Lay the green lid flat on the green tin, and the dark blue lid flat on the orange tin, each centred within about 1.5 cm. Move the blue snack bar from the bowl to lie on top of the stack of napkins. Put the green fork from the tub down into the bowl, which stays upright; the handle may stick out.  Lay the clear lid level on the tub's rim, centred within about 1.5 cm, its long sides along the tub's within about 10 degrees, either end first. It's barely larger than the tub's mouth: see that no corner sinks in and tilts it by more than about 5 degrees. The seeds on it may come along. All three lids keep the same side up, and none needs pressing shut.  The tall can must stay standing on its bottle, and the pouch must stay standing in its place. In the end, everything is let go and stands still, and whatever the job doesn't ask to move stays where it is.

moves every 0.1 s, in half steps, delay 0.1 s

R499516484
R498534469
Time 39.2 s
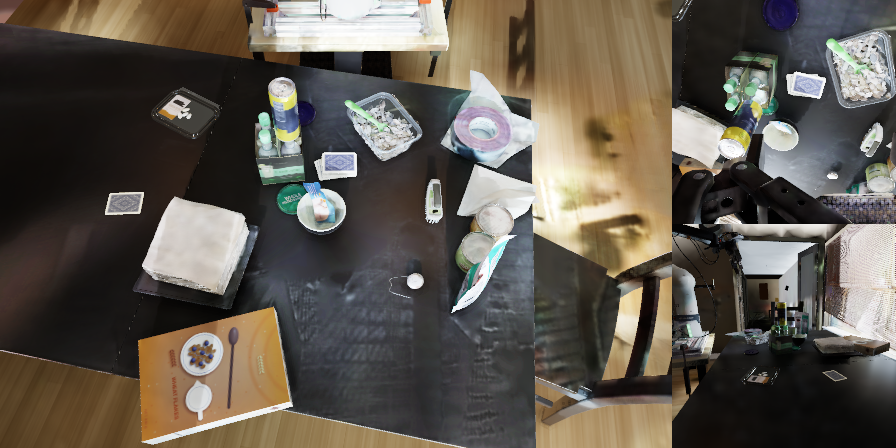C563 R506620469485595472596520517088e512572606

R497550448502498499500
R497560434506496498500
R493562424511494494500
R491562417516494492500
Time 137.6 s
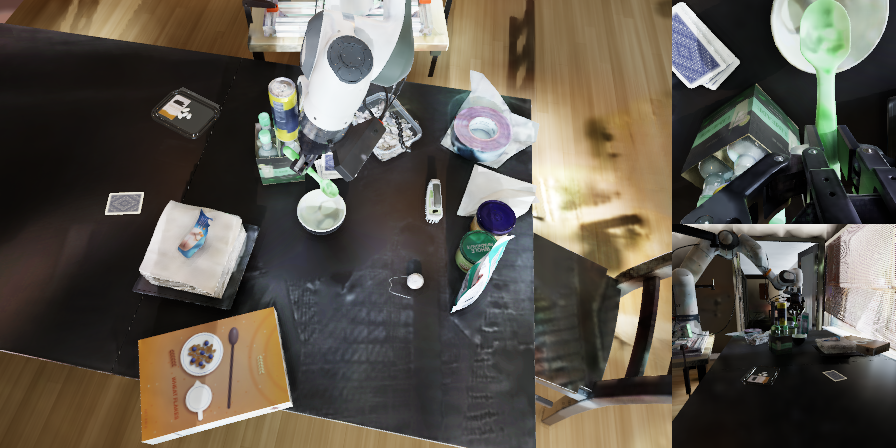C563 R483695386474596513450498413017e514580485

R487544481
R488544483
R488544483
R487544481
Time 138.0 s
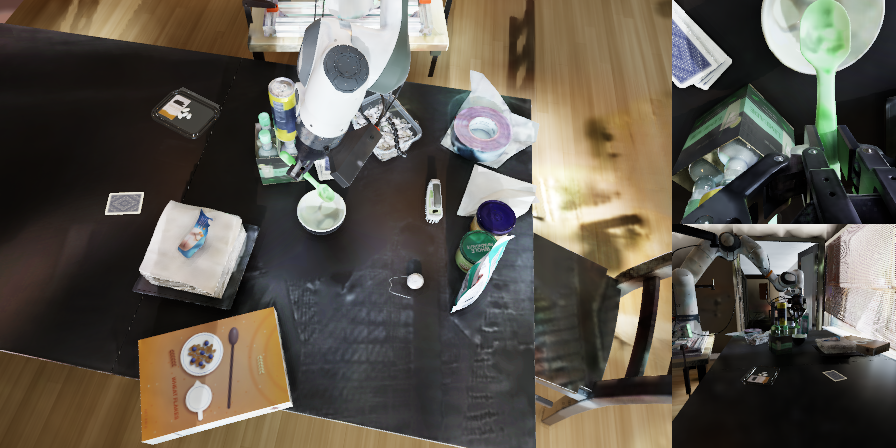C563 R481698385473595514450499413017e514583483

R490540482
R492536484
R495532485
R496528487
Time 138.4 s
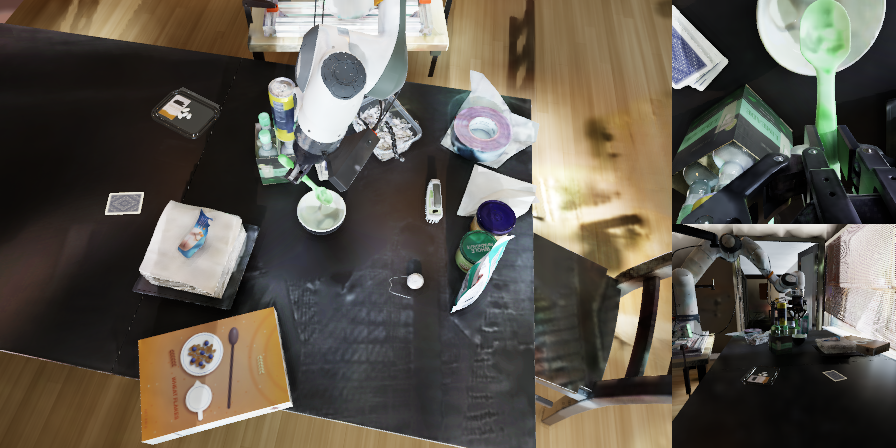C563 R481700384473595515450499413017e513585481

R496524489
R495518491
R496508495
hold
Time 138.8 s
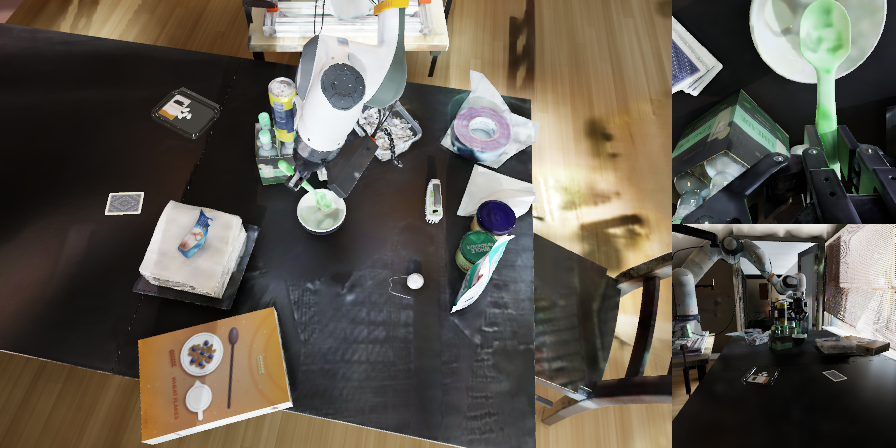C563 R480703383473595515451500413017e513587480

R500496500
R501494502
R501496504
R502498506
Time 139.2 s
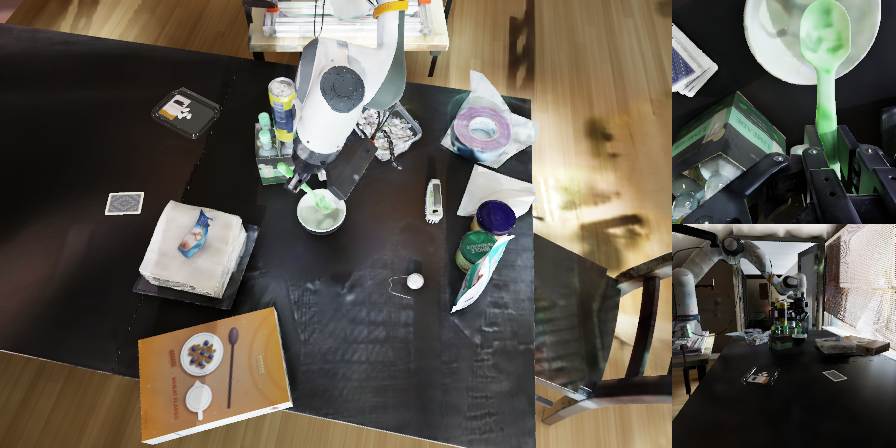C563 R480703382473595515451499413017e513588479

R502498506
R502498506
R502498506
R502498506
R502498506
R502516506
R502534506
R504554505
R503566503
R503562497
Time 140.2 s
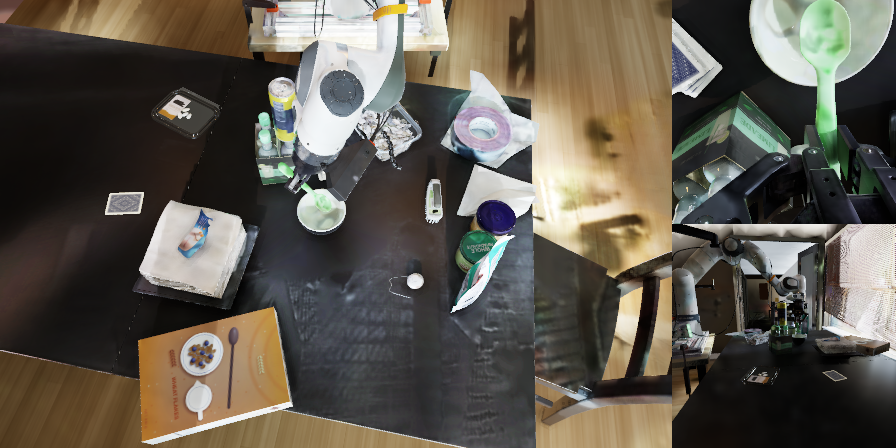C563 R480707384473595517451501413017e513589478

R504556494
R506548492
R505540490
R504534488
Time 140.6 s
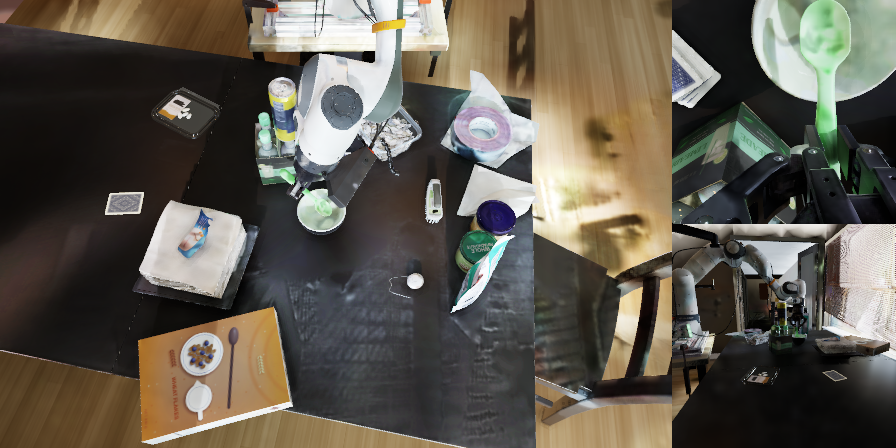C563 R480714384473595517451502413017e514592477

R504532488
R504528488
R504530488
R504530488
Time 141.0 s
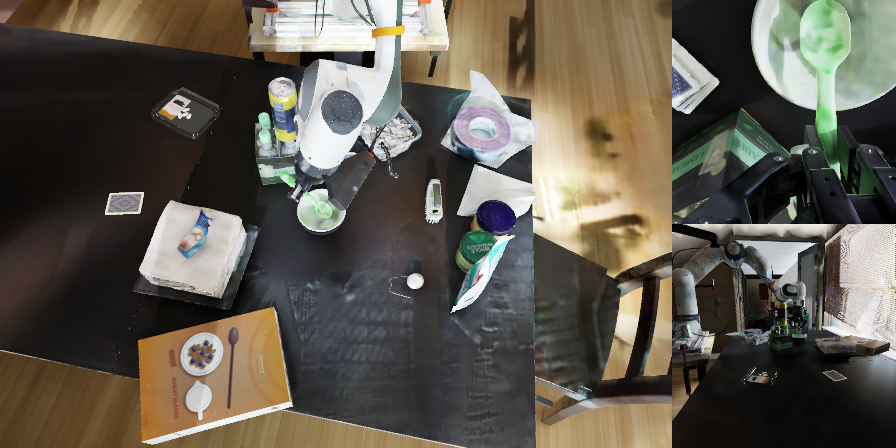C563 R480716385473595517452502412017e514594476

R504530486
R506524485
R506520485496504499490
R505514484496504499490
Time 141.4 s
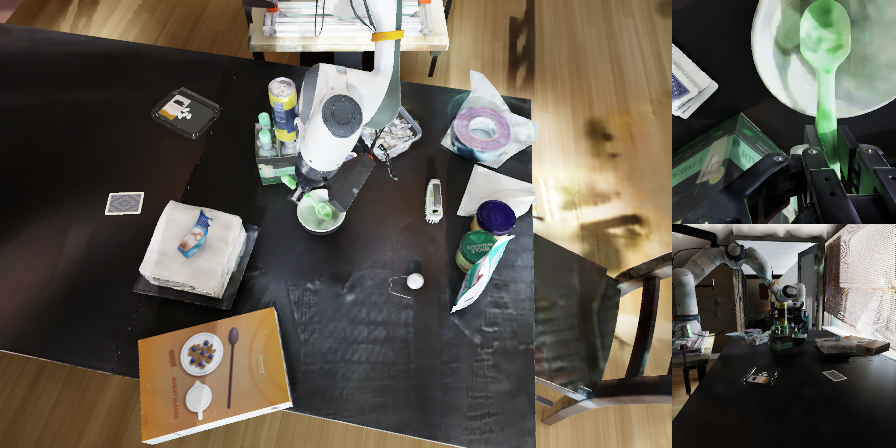C563 R480719385473595517452502412017e514595476

R505512484496504499490
R503512484496504499490
R503512484
R502512487
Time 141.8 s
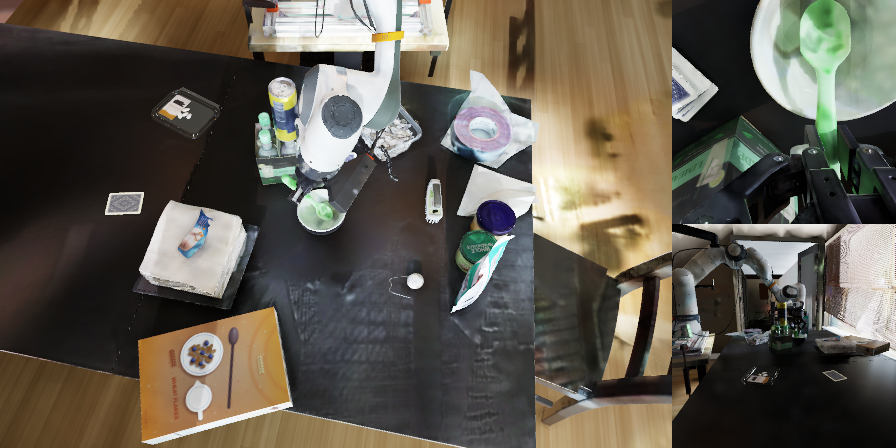C563 R480719384473595517451502413017e514595475

R501510489
R499506492
R499502496
hold
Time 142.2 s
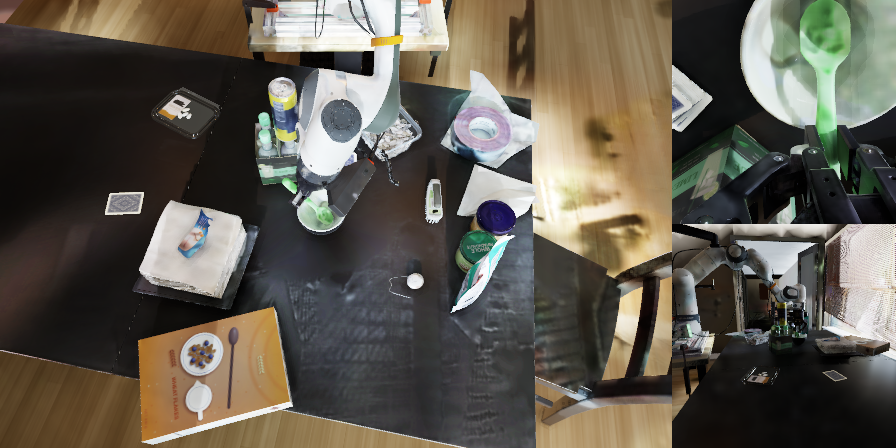C563 R481721383474595516450501413017e513597475

hold
hold
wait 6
R501498502500498500522
R501498502500498500522
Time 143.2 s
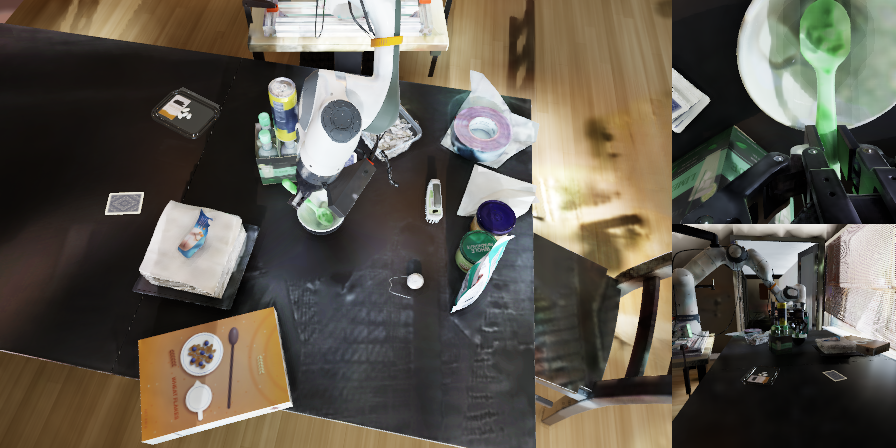C563 R481721383474595516450501413017e513597475

R501498502500498500521
R499498504500498500512
R499496504
R499498504
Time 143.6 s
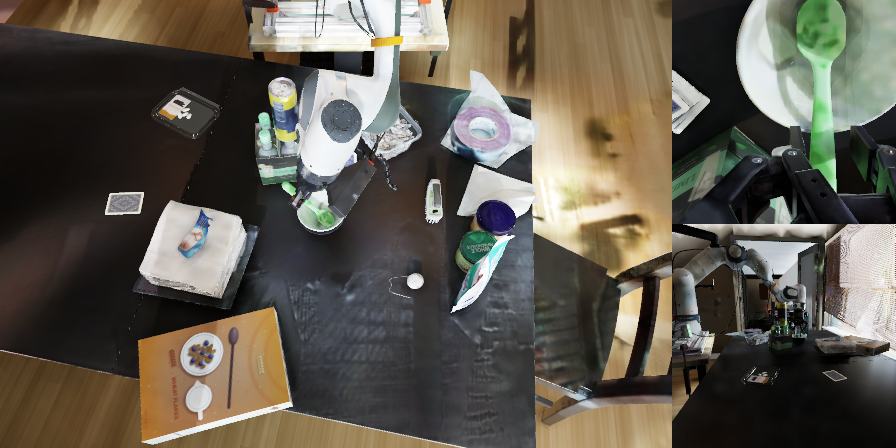C563 R481721382474595515450500413038e513597475

R499498504
R499498504
R499496504
R499496504
R501496502
hold
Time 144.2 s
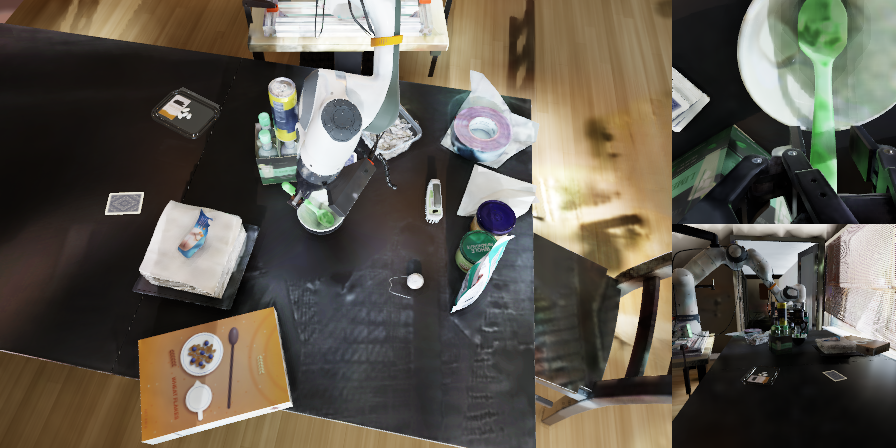C563 R480720383474595515451500413038e513597475

hold
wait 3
R503478497
R506454494
R497430491
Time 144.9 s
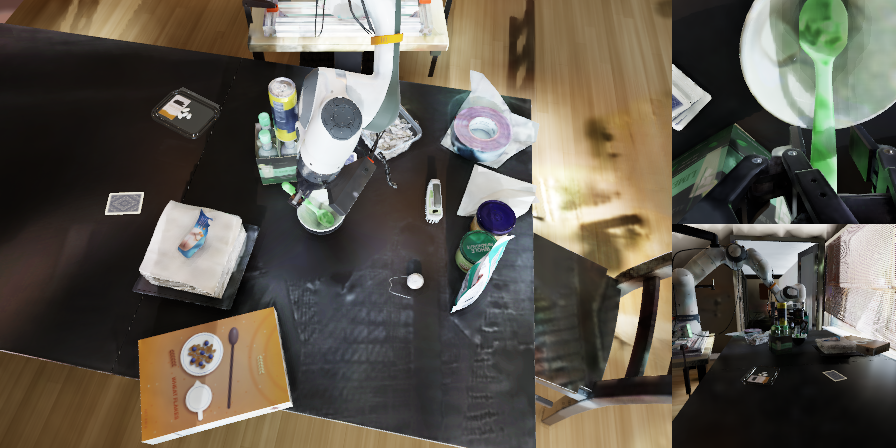C563 R481719382474595515451500413038e513595476

R487414492
R461422496503508501500
R434438499504514501500
R412468502504520501500
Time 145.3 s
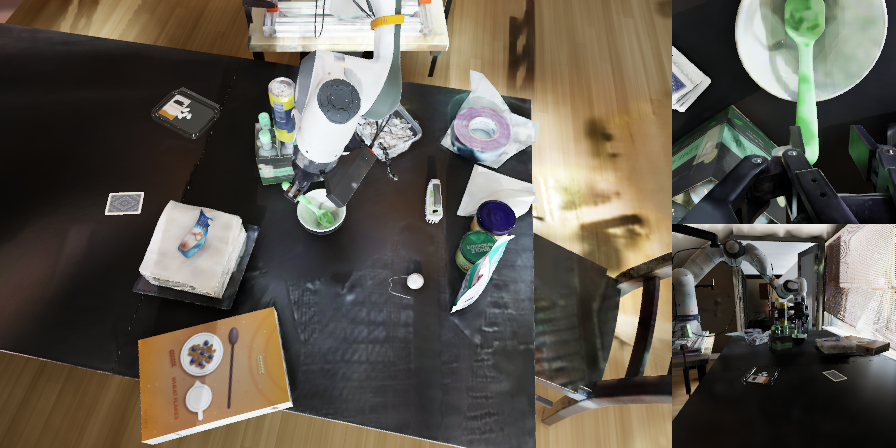C563 R477707381474596514449499414038e511591478

R403492501504524501500
R405512500502528499500
R410524495501532497500
R415534493499536496506
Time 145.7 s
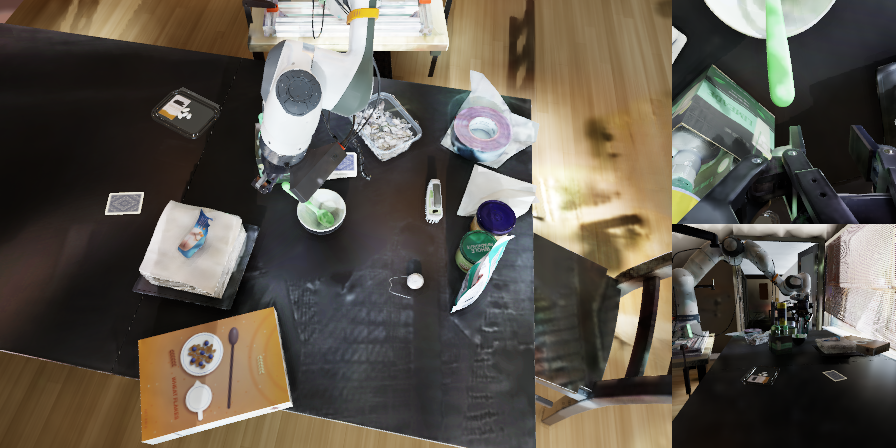C563 R462705384476595517440499420038e505592478

R417536492498540494506
R416536497498544494509
R418534500496546495506
R420532508496550495509
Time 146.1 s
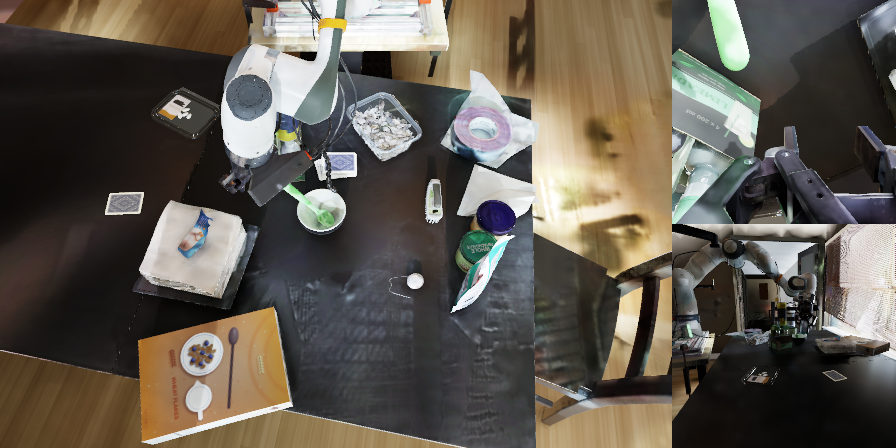C563 R448708386482596520426500432050e498596476

R425530515494552496505
R431526526494554496508
R433522533494556496506
R441518543492558494511
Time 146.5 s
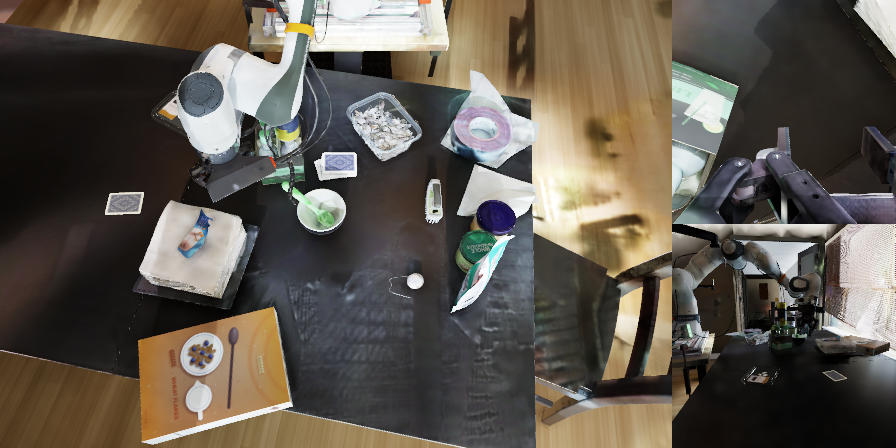C563 R435711391489597520412500452061e492598477

R446518552492558494506e487494506
R450518559490558495510e492486509
R453516560489558498505
R455514562487558498509
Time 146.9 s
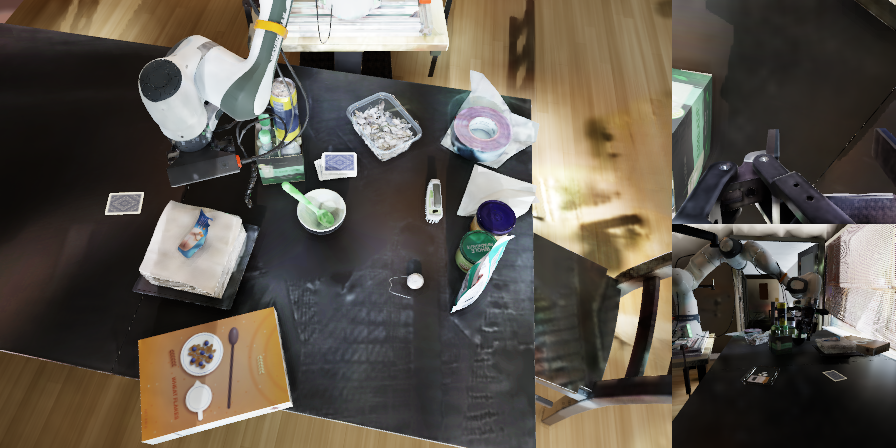C563 R425714400496598519403500478071e488597478

R456512563487558498505
R454512564487556498515
R452510565487554498511
R452512563485550501509
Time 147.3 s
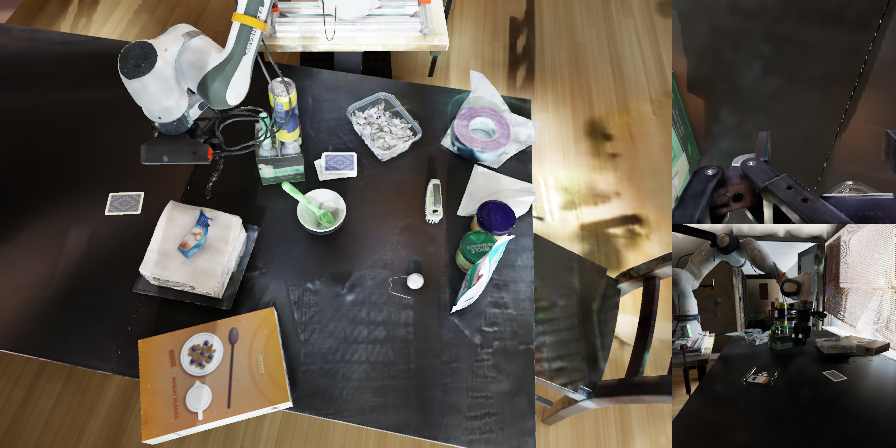C563 R416717411500599514400500503088e485594481

R451512561485548501500
R453514560488546502500
R450514559488544502500
R448514558488540502500
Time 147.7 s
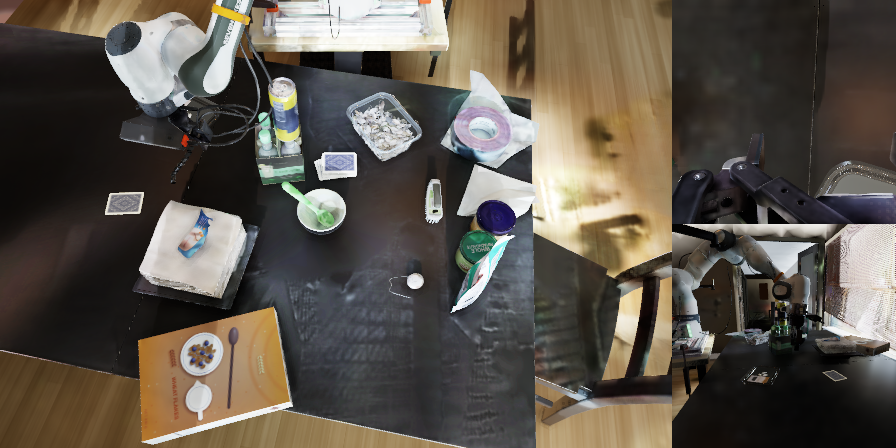C563 R407720422501600509403499524088e482592484

R447516556488536502500
R445518555490534501500e487504504
R446520552490532501500e487510500
R460514532492524503500
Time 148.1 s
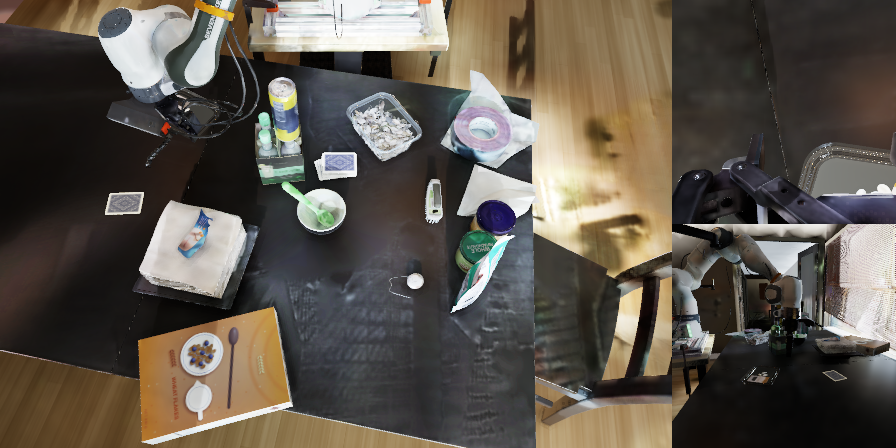C563 R399724432502600504408500540088e478591485

R463520523494514502500
R465526516495508504500
R463530515495504504500
R464528512495504504500
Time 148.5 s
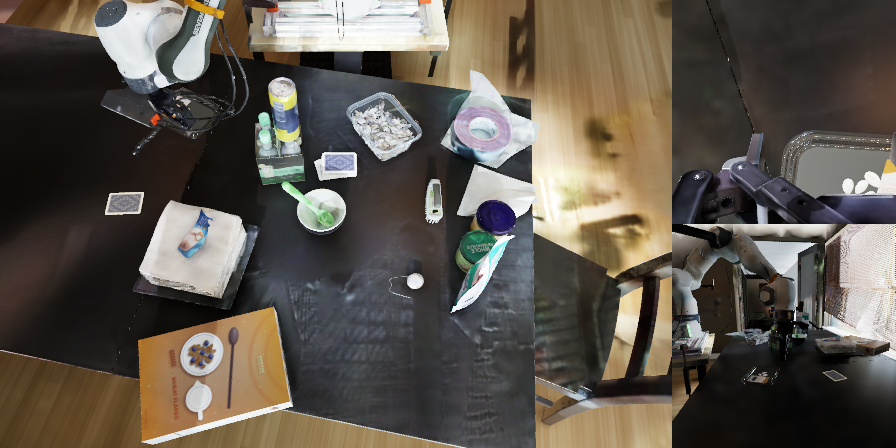C563 R395726438501600503410500545088e477592486

R470530506
R476528498
R480526492
R482526489
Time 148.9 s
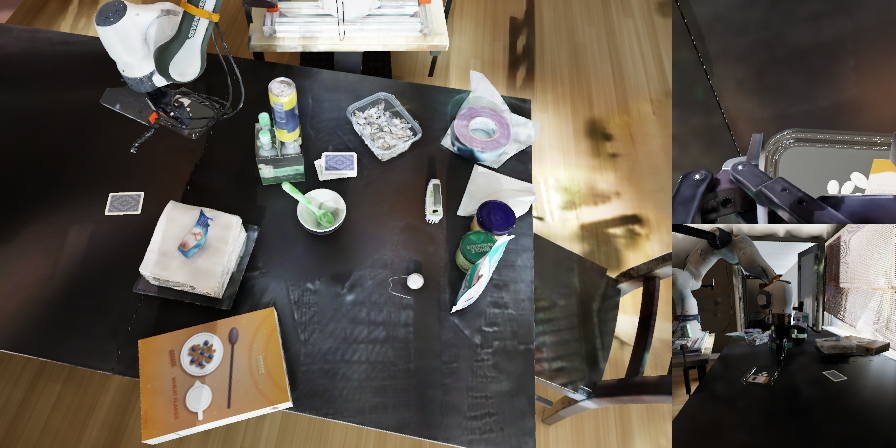C563 R392729441501600503411499545088e475593486

R483526487
R481526487
R480524486494500502500
R482520483494500502500
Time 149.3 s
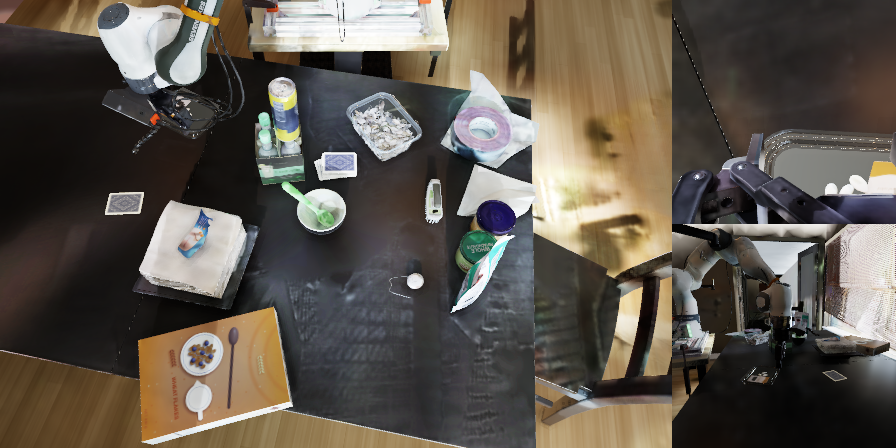C563 R392731443501600503411499545088e474594486

R483514480
R484510478
R486508477
R487508479
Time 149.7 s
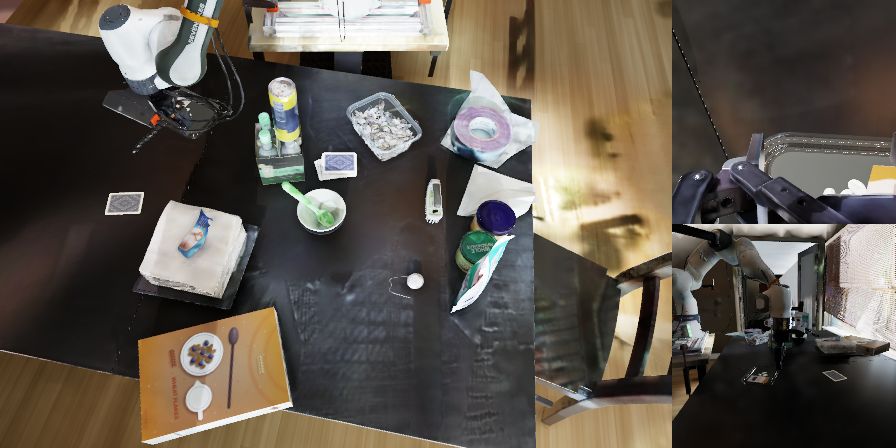C563 R391732442500600501411500545088e474595485

R489508487
R491506492
R495504497
hold
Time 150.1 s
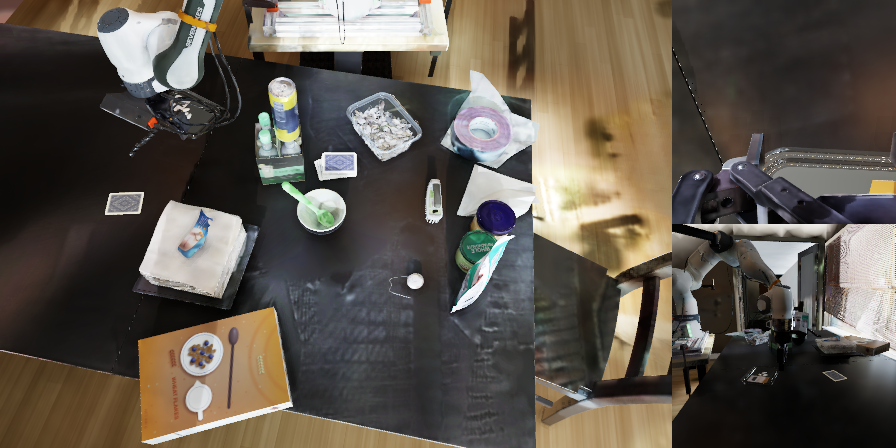C563 R390734440500600500411499545088e473597485

hold
R504496501
R504496501
R504496501
R504496501
R504496501
R504496501
R505496503
R506510504
R509522508
R509522508
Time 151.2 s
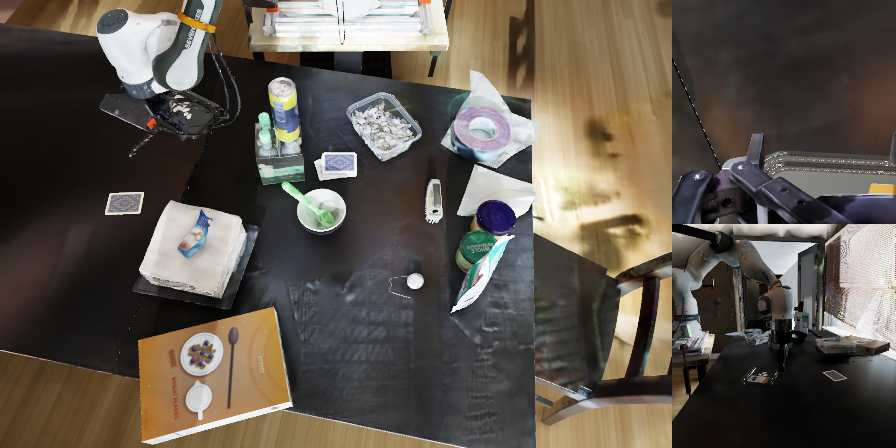C563 R390734440500600500411500545088e473598485

R506530513
R503532514
R500532513
R498528511
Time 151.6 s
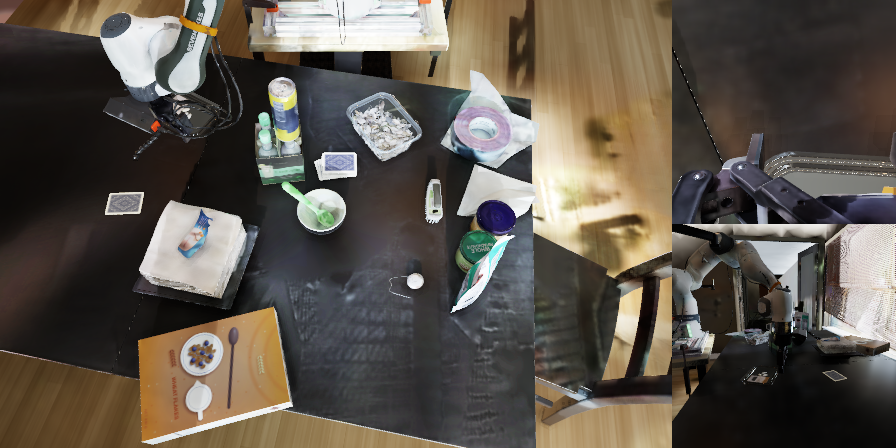C563 R391737441501600501411501545088e473599484

R496524508
R496520506
R495518504
R493518504
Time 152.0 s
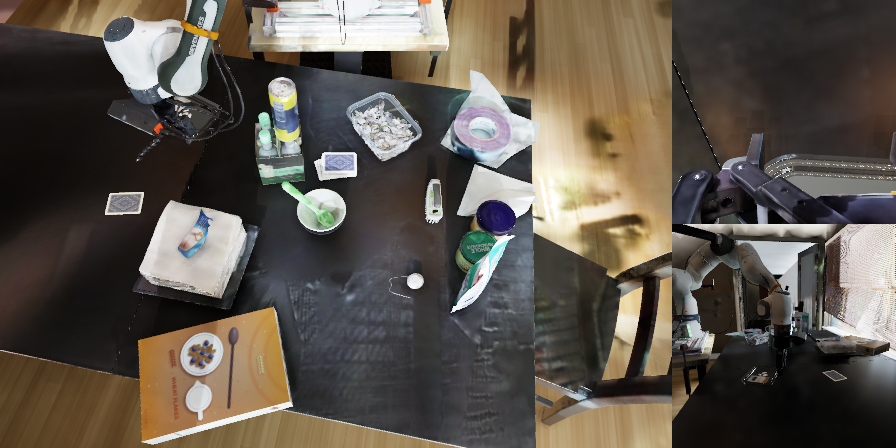C563 R392739441501600501411501545088e472600484

R493518504
R491518505
R491518503
R491520503
